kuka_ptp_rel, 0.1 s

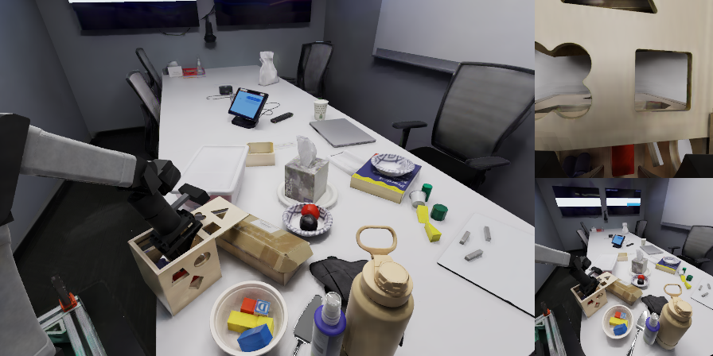R joints 30 101 63 -42 18 27, 278 125 77, 29 -18 -94, 0 -98 19, 36. Camera 135 -328 561, 60 60 -52, 69 -72 -4

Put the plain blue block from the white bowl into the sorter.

PTP_REL {A1 0.01, A2 -0.87, A3 1.55, A4 -2.61, A5 0.00, A6 0.01}
GRIP(37.2)
